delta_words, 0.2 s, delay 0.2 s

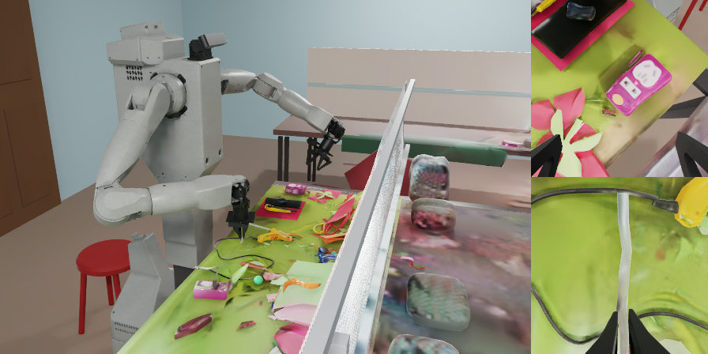R -88 815 1584, 2 99 16, 99 -1 -10, 9. L 236 742 2200, -54 79 -29, -47 0 88, 89. Camera 881, 0 34 94, 100 0 0

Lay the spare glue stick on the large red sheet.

R right 51 up 8 away 99 ccw 25 close 9 L right 0 tipaway 0 open 1
